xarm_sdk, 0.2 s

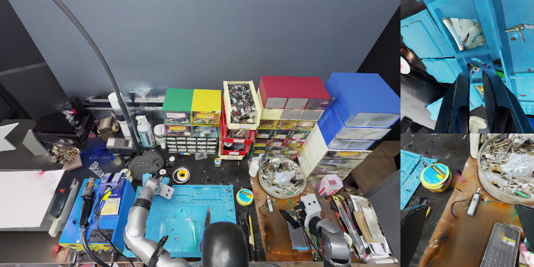R 228 -273 163, 73 35 -58, 38 -92 -7, 82. L 369 282 20, 34 13 -93, -89 36 -28, 11. Camera -74 66 935, 65 0 -76, 1 -100 0
right.set_servo_cartesian([227.6, -273.4, 163.0, -172.8, -53.9, 16.3])
right.set_gripper_position(850)
left.set_servo_cartesian([368.6, 281.8, 20.0, -163.4, 14.0, -107.8])
left.set_gripper_position(114)

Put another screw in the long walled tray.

right.set_servo_cartesian([227.6, -273.2, 163.0, -172.9, -53.9, 16.4])
left.set_servo_cartesian([364.2, 280.3, 28.2, -163.8, 13.5, -107.4])
left.set_gripper_position(109)
